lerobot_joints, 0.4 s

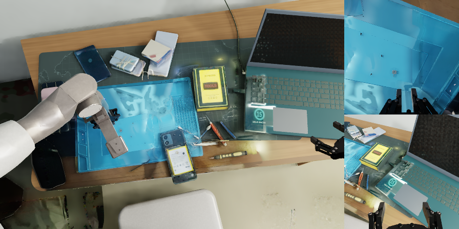R joints -55 29 79 -126 32 41 66, 255 -456 207, 76 28 -59, 33 -94 -1, 70. L joints -103 23 127 -81 -6 -22 -59, 455 121 36, 0 0 -100, -29 96 0, 17. Camera 153 -23 969, 30 -6 -95, -21 -98 0
{"right_j1.pos": -54.7, "right_j2.pos": 29.1, "right_j3.pos": 79.4, "right_j4.pos": -125.9, "right_j5.pos": 32.1, "right_j6.pos": 41.4, "right_j7.pos": 66.2, "right_grip.pos": 100, "left_j1.pos": -103.5, "left_j2.pos": 23.4, "left_j3.pos": 126.9, "left_j4.pos": -80.9, "left_j5.pos": -6.1, "left_j6.pos": -22.0, "left_j7.pos": -58.9, "left_grip.pos": 25}

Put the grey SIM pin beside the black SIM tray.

{"right_j1.pos": -54.7, "right_j2.pos": 29.1, "right_j3.pos": 79.4, "right_j4.pos": -125.9, "right_j5.pos": 32.1, "right_j6.pos": 41.4, "right_j7.pos": 66.2, "right_grip.pos": 100, "left_j1.pos": -101.5, "left_j2.pos": 19.8, "left_j3.pos": 126.7, "left_j4.pos": -82.5, "left_j5.pos": -2.5, "left_j6.pos": -22.8, "left_j7.pos": -56.6, "left_grip.pos": 26}
